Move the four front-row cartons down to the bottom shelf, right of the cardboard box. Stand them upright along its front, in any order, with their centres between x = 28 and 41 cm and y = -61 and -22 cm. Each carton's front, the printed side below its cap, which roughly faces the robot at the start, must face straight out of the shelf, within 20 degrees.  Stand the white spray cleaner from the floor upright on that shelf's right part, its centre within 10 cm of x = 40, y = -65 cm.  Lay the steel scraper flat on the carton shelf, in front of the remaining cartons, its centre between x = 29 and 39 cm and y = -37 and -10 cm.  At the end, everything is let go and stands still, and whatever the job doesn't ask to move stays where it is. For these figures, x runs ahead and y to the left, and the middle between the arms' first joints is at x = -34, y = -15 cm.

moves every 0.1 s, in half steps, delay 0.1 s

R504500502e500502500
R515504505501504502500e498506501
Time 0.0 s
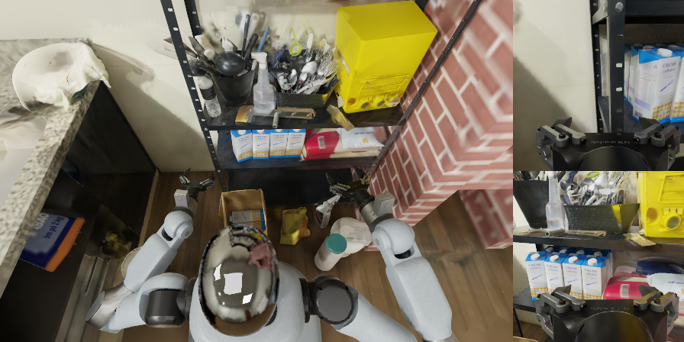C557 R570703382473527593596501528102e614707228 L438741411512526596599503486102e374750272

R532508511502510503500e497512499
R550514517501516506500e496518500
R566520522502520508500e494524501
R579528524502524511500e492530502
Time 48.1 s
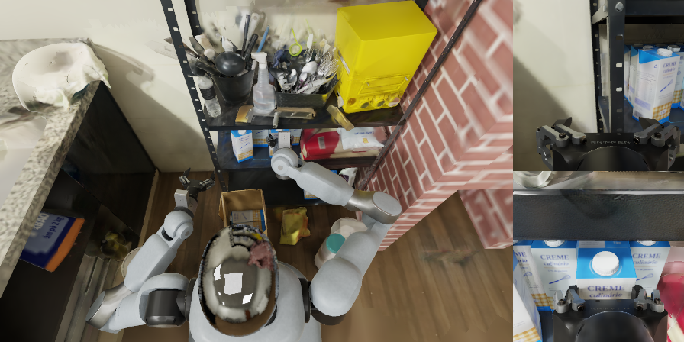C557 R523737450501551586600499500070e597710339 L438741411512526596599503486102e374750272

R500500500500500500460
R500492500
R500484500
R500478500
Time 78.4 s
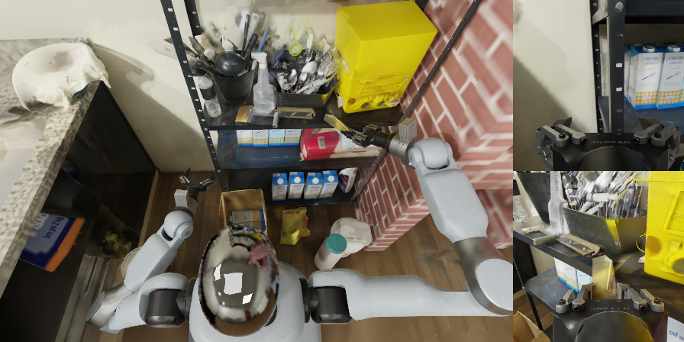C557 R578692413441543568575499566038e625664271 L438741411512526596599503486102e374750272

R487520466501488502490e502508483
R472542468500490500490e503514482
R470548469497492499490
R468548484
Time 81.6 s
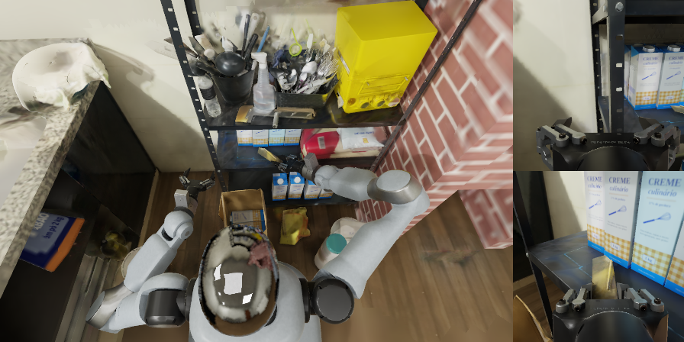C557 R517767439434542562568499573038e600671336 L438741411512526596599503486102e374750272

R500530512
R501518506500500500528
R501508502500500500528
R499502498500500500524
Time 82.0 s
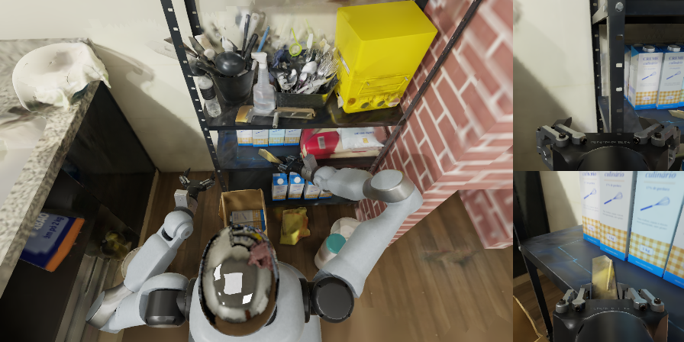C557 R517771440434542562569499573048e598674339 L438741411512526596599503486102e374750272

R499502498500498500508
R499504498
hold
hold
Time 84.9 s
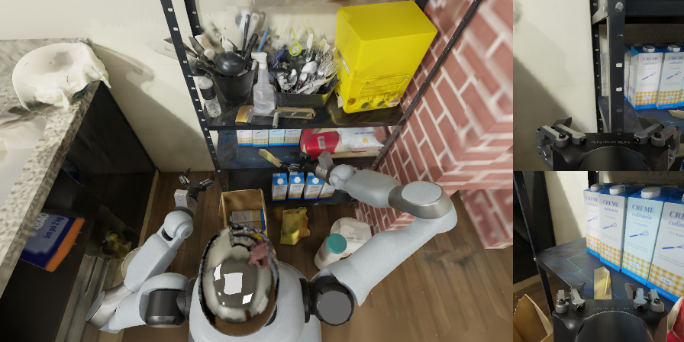C557 R528753430434542562568499573064e610664322 L438741411512526596599503486102e374750272

done
